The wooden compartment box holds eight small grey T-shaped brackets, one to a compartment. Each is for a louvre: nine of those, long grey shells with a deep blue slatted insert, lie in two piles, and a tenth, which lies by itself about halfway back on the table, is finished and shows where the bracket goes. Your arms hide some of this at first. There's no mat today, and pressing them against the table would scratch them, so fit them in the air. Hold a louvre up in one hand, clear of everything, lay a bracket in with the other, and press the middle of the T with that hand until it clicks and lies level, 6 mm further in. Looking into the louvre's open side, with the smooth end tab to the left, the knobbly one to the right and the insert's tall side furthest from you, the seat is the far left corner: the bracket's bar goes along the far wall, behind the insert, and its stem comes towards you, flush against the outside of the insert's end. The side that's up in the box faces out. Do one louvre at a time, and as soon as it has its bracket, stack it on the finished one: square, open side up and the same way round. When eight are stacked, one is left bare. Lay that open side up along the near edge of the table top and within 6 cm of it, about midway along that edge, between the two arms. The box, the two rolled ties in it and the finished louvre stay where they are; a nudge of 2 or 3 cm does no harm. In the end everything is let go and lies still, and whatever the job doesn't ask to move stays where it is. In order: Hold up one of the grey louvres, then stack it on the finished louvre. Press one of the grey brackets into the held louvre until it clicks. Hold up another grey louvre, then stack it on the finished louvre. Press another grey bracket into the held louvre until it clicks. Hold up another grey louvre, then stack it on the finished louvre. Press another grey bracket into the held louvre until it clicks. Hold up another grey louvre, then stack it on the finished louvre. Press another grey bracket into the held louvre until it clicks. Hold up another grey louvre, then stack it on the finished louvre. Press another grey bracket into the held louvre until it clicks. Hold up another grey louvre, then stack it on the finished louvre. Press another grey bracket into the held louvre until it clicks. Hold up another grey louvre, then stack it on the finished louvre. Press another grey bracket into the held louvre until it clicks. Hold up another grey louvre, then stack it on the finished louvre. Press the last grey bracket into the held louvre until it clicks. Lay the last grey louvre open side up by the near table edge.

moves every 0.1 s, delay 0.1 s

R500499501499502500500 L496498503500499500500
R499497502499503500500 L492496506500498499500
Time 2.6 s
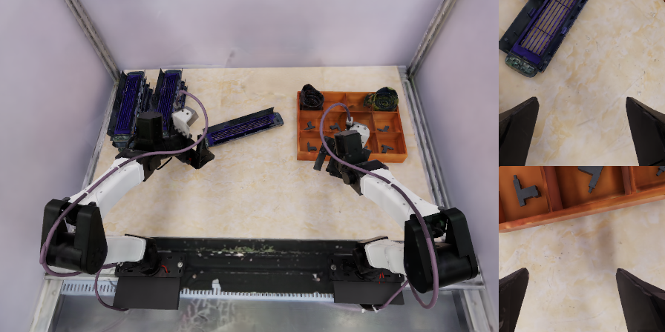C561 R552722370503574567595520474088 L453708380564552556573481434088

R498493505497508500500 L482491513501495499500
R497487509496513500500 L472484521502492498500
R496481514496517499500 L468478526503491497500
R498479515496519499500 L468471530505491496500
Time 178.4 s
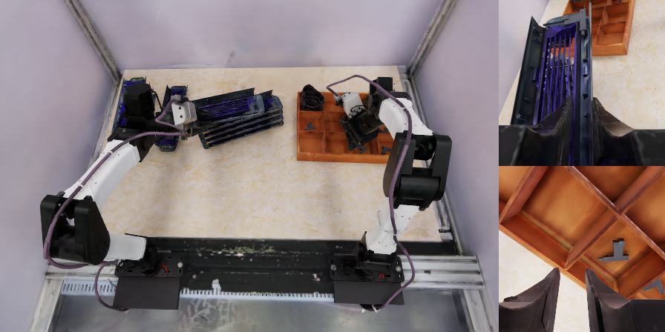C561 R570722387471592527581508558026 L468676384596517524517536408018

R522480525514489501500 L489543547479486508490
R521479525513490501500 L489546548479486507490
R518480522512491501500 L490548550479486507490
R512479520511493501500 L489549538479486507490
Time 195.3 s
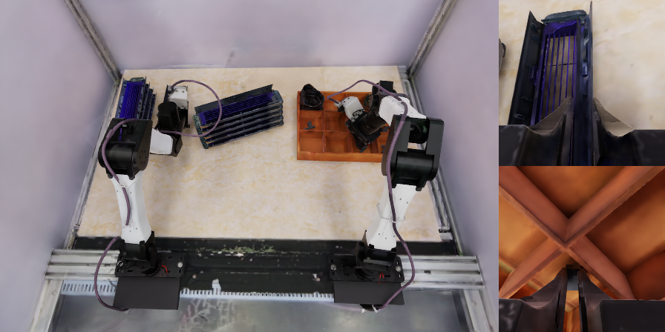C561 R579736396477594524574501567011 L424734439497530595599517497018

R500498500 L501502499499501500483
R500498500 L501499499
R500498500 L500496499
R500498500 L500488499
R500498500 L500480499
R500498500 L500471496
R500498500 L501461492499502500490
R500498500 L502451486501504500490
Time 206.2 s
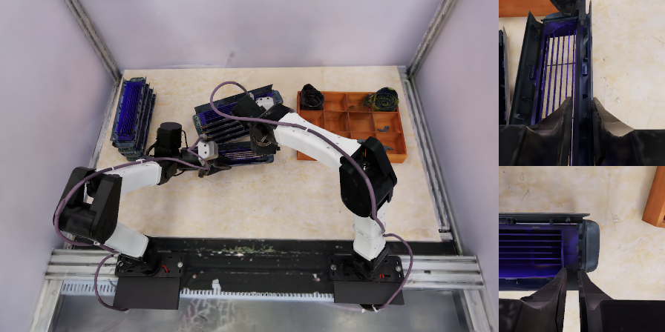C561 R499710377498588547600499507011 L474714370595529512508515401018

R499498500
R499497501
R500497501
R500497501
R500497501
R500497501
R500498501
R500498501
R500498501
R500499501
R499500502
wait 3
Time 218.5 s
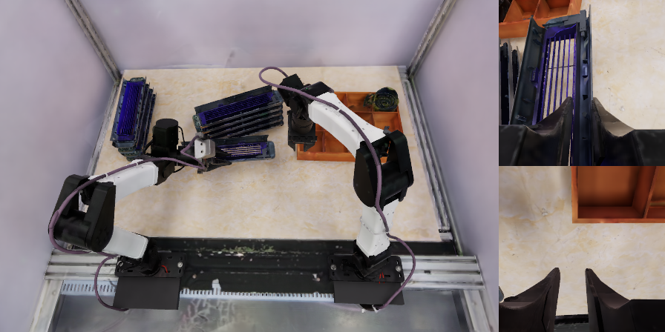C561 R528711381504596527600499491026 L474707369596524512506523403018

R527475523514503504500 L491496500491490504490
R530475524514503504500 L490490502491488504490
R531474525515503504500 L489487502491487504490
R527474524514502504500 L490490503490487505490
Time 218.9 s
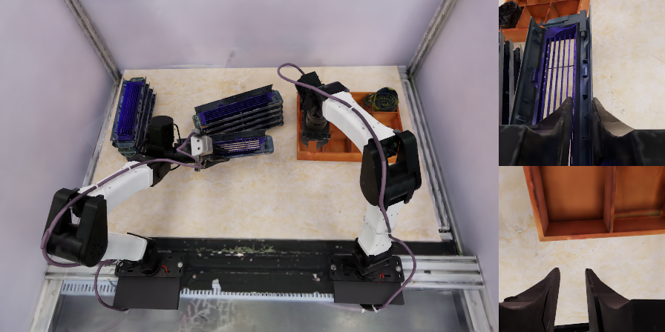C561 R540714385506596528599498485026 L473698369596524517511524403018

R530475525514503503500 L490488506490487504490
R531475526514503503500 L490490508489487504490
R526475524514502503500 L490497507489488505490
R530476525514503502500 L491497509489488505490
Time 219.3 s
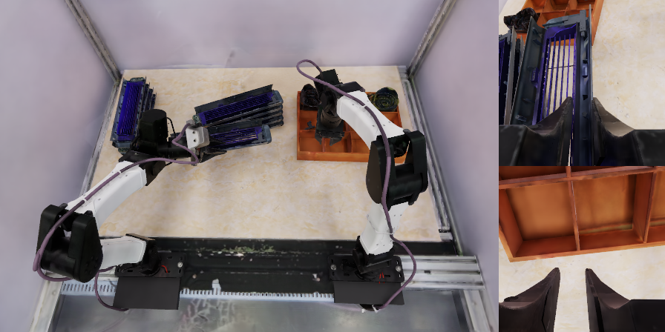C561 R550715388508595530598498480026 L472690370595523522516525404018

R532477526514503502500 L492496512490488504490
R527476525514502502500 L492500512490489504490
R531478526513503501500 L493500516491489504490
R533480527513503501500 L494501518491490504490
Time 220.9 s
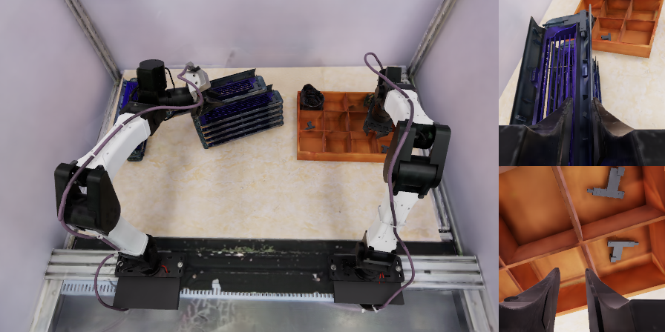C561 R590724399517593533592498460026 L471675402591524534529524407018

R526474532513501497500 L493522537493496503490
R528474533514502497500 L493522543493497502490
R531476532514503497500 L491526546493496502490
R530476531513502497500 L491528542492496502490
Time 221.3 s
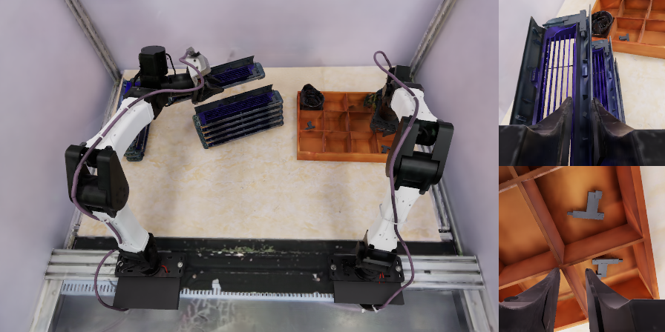C561 R596725402518592534590498457026 L471675414590524535530525408018

R527477530513502496500 L492526533492497503490
R525479528512502496500 L493525527493497503490
R519480524511501496500 L494524523493497502490
R518482524510501496500 L494525521493497502490
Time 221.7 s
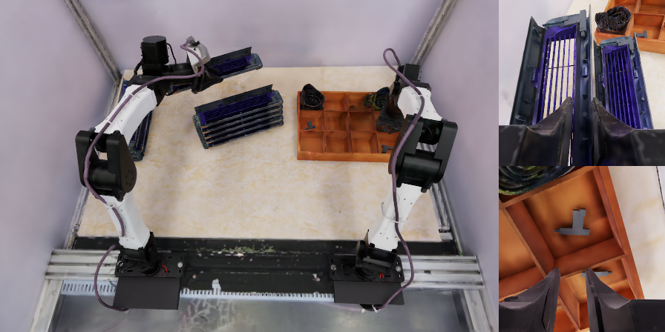C561 R601725404519592536589499455026 L469677424590524536531525408018

R518482523510501496500 L494526517492497502490
R518484523510501496500 L494527515492497502490
R517486522510501496500 L494526513492497502490
R516488522510501496500 L494525513492497502490
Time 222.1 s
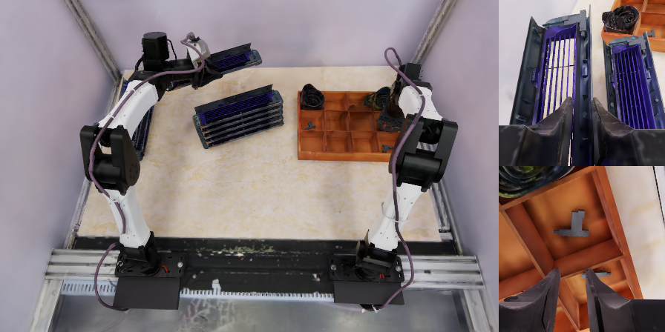C561 R602725405519591536589499455026 L469677429590524537531525408018

R517489522510501496500 L494526512492497502490
R517489522510501496500 L494528510492497502490
R517489522510501496500 L495531507492497502490
R517489522510501496500 L495530506492497502490
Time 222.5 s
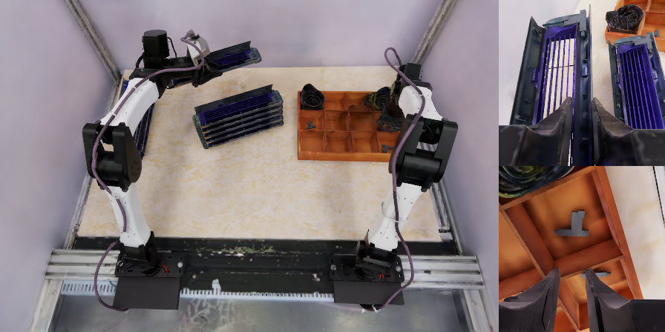C561 R602725405519591536589499455026 L469678431590523537531524408018

R516489522510501496500 L495528505493497502490
R517489522510501496500 L495527505493497502490
R517489522510501496500 L496526505493498502490
R517489522510501496500 L495526505493497502490
R517489522510501496500 L496526505493497502490
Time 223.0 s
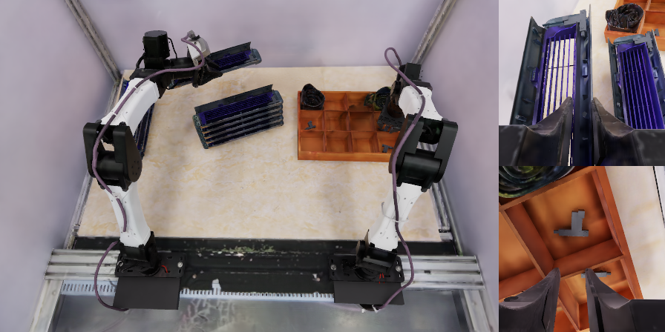C561 R602725405519591536589499455026 L469679431590524536531524408018

R517489522510501496500 L495523504493497502490
R516489522510501496500 L496517502495497502490
R516489522510501496500 L497510501497498502490
R517489522510501496500 L498505500498498502490
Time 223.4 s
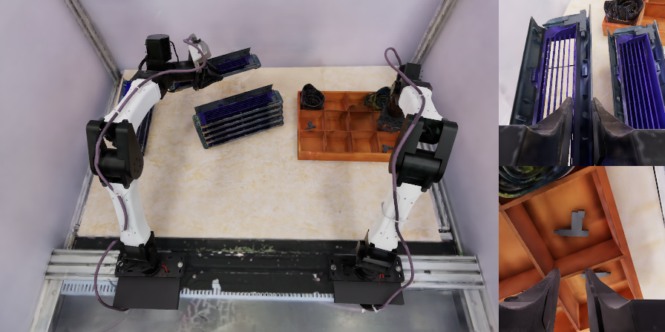C561 R602725405519591536589499455026 L468684432590526536532520407018

R517489522510501496500 L498504500
R517489522510501496500 L499502500
R517489522510501496500
R516489522510501496500
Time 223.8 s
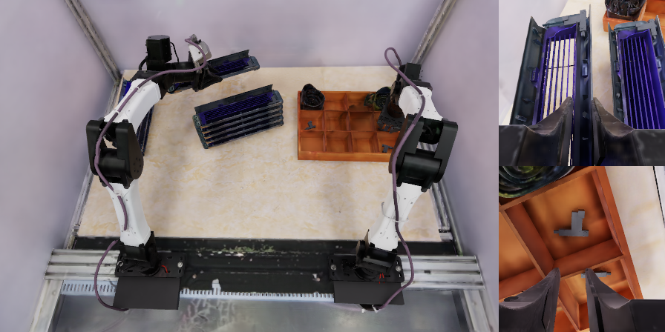C561 R602725405519591536589499455026 L468686432589528537533518407018

R516489522510501496500
R516489522510501496500
R517489522510501496500
R516489522510501496500
R516489522510501496500
R516489522510501496500
R517489522510501496500
R500500500500500500500 L500500500
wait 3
R501497501 L502500498
R501494501501500500500 L505500495
R501487501503500499500 L511501489
R501480501504500499500 L515502483
R503478503505500498500 L524499474
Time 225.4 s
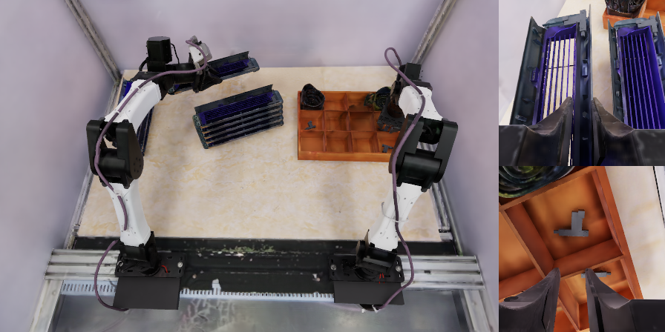C561 R602725405519591536589499455026 L468688432588530537533518407018

R504475505506500498500 L532488466503501499490
R504475505506500498500 L527476473506501498490
R508474510507500497500 L527472475507500497490
R511473514508501497500 L525476476507499497490
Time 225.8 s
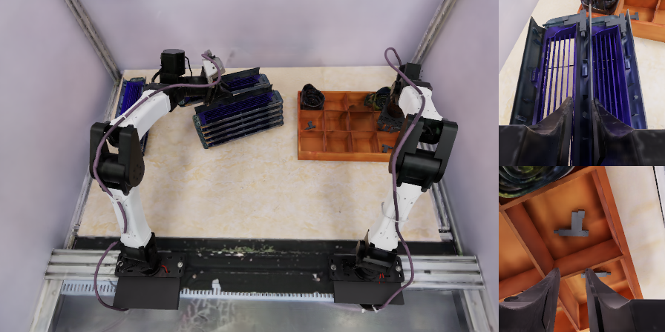C561 R602725405519591536589499455026 L476692422589532533529516406018

R513473516509501496500 L523485475504498497490
R515475519509501496500 L523492476503499498490
R517477522510501496500 L520494481504498497490
R515477523510500496500 L512493488504497497490
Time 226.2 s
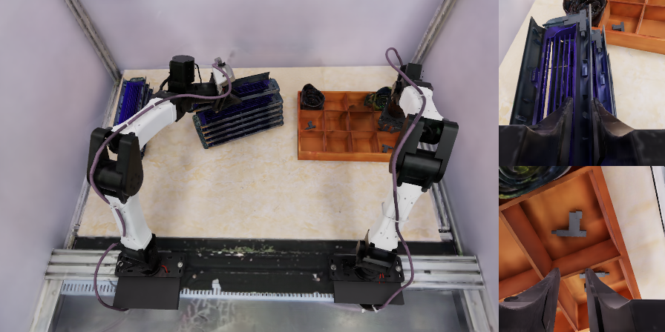C561 R602725405519591536589499454026 L483693415589532532528517406018

R515479522510500495500 L506495493504497497490
R514482522510500495500 L503494498505497497490
R514483522510500496500 L502494499505498497490
R514485521510500496500 L503495498504498497490
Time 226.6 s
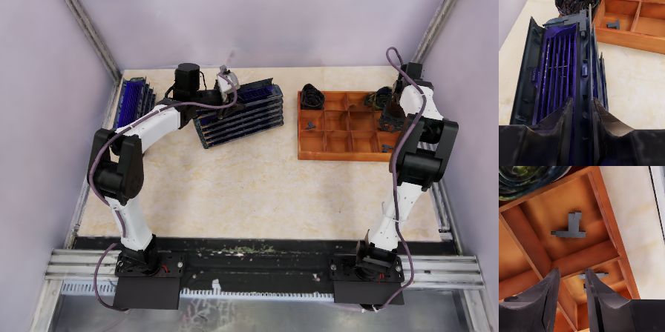C561 R603725405519592536589499455026 L485696413589532533529517406018

R514486521510500496500 L503494497503499497490
R514486521510500496500 L503496497503499497490
R514485521510500496500 L503499497502499498490
R514485522510500496500 L503501497
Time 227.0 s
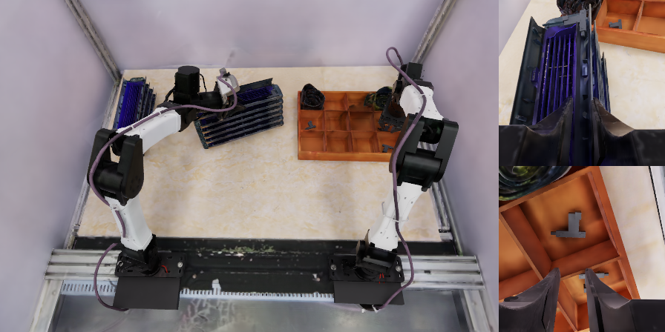C561 R603725405519592536589499455026 L485697413589530534529519406018

R514485522510500496500 L503503497
R513486521510500496500 L503502497
R510486517509501496500 L503502497
R502487509505500498500 L503501497
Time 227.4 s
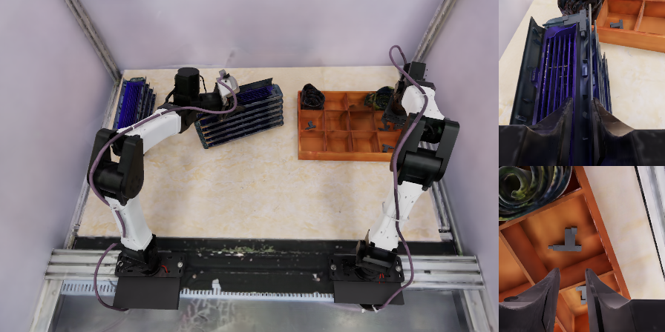C561 R606725409521589540589500454026 L485698413589529535530521407018

R497486504503500499500 L503501496
R496488501 L503501496
R496489500 L503501497
R497490498 L502501497
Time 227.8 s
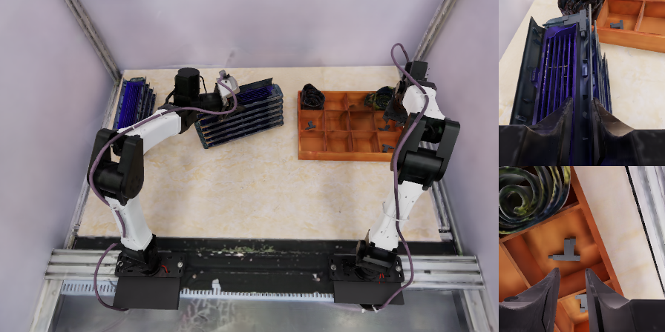C561 R607724411522587543589500454026 L485698413589528535530521407018

R498492497 L501501497
R497493497 L500500498
R497493497 L499500498
R498494499 L499500498
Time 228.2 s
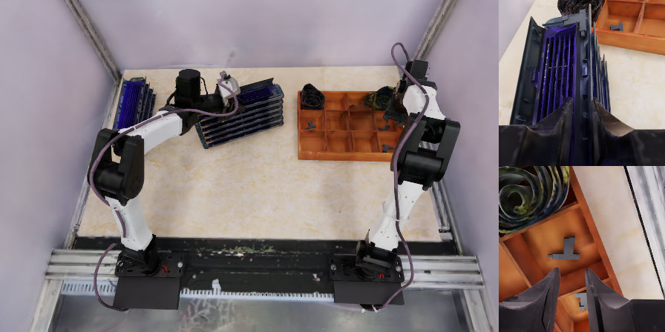C561 R607724410523588543589500454026 L486698413589528535530521407018

R498496500 L499500498
L499500498
R498502500 L499500498
R499502500 L499500498
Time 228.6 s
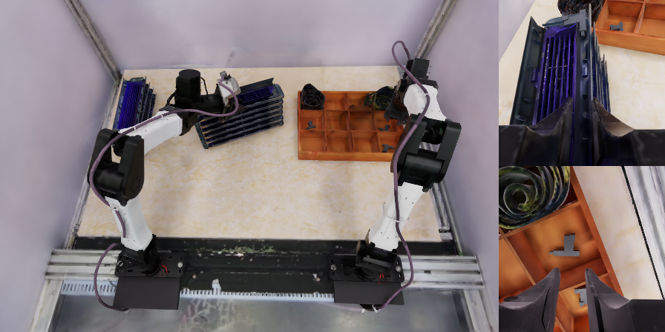C561 R607722410523587543589500454026 L486698413589528536531521407018

R499502500
hold
hold
hold
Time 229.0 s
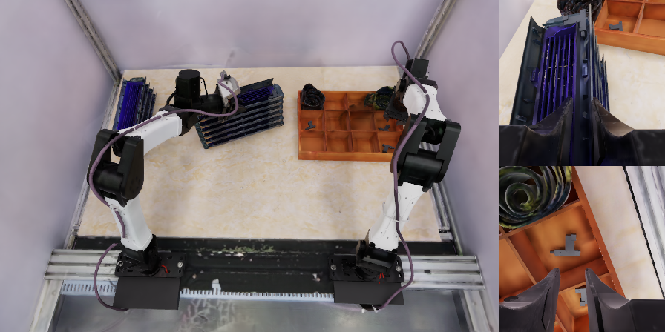C561 R607722410523587543589500454026 L486698412589528536531520407018

hold
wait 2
L500498500500500500514
L500496500500500500506
L500496500500500500521
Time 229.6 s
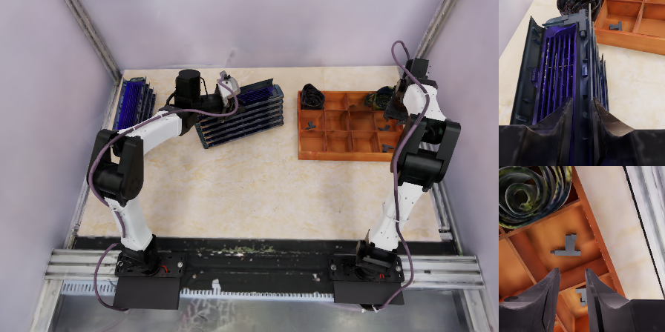C561 R607722410523587543589500454026 L486698412589528535531520407023

L500495501501500499512
L501496502501500499511
L501497502
L501497502
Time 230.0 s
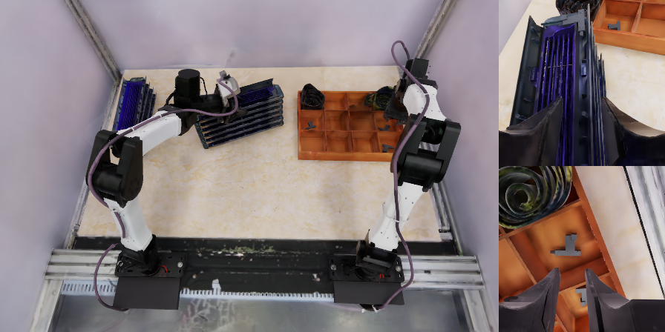C561 R607722410523587543589500454026 L486698411589529535531519407039

L501497502
L501491502
L501485502
L499476503501499500500
L498467504
L489464506501494502500
L480467506500490504500
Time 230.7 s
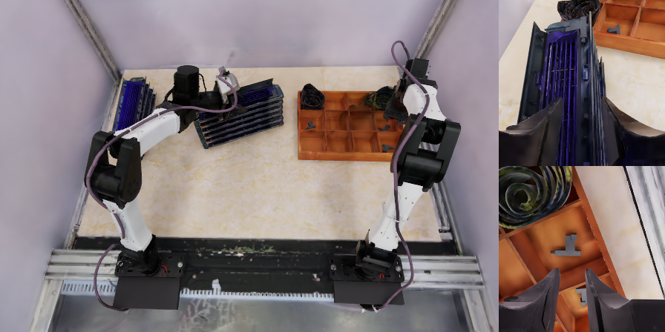C561 R607722410523587543589500454026 L486691412589528536531520407039

L466476508498484508500
L458482510496480510500
L463490512496483509500
L459493513495481509491
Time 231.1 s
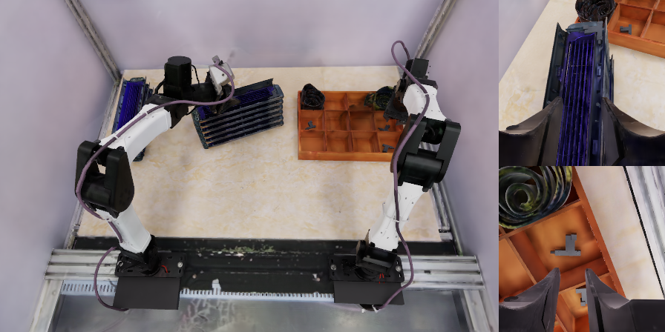C561 R607722410523587543589500454026 L477684412581535547542520412039

L456495513495480510491
L463497511495483508494
L458493511496481508500
L456491511495479509500
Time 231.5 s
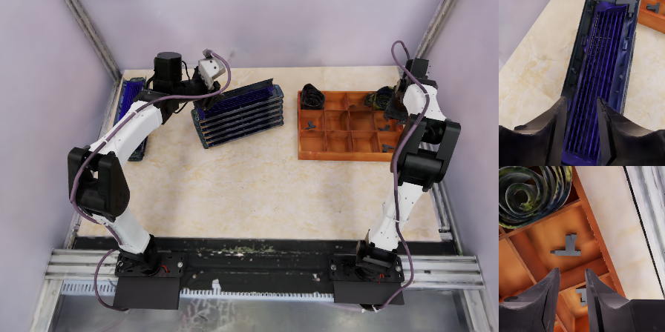C561 R607722410523587543589500454026 L468683414570543557554520418030

L463492510496483507500
L458493511496481507500
L454496510495479508500
L461497509495482507500
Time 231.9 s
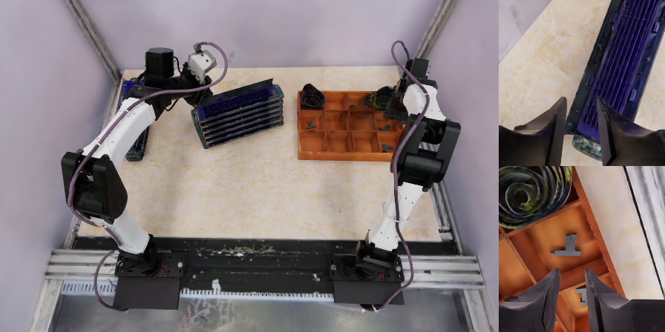C561 R607722410523587543589500454026 L457682416557551565565520427030

R501503500 L457496510495481507500
R501504501501500499500 L454497510494480507500
R501504501 L460499509495482506500
R501506502 L456502510494481506500
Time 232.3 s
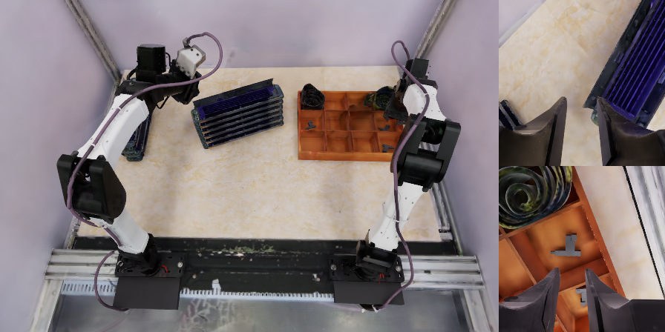C561 R607722410523587544589500454026 L447681417544556570574521437030

R501506503502500498500 L454507510492480506500
R501505503 L460507510493482505500
R502509504503500498500 L456510513492480505500
R503509506505500498500 L455517514489480505500
